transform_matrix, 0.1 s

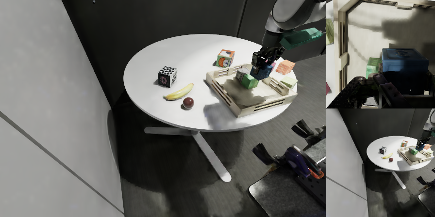R 505 -74 142, 1 -3 -100, 7 100 -3, 52. Camera 146 532 534, 65 -26 -71, -43 -90 -7
matrix: -0.997 0.074 0.009 0.505 0.074 0.997 -0.026 -0.074 -0.011 -0.026 -1.000 0.142; gripper: 0.052

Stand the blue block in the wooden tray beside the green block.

matrix: -0.984 0.176 -0.008 0.498 0.176 0.984 0.000 -0.104 0.008 -0.001 -1.000 0.128; gripper: 0.012
